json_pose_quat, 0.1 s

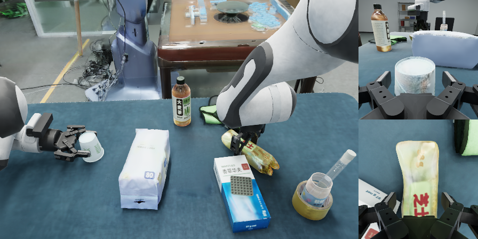R 539 -213 34, 0 -1 -100, 61 -79 0, 76. L 581 294 55, -4 -98 -17, -100 4 2, 85. Camera -41 11 676, 76 -1 -65, -5 -100 -3
{"right": {"position": [0.539, -0.213, 0.034], "rotation": [0.002, 0.946, 0.324, -0.002], "gripper": 0.076}, "left": {"position": [0.581, 0.294, 0.055], "rotation": [0.470, 0.536, -0.545, 0.441], "gripper": 0.085}}

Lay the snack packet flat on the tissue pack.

{"right": {"position": [0.544, -0.214, 0.027], "gripper": 0.048}, "left": {"position": [0.584, 0.284, 0.054], "rotation": [0.459, 0.538, -0.543, 0.452]}}
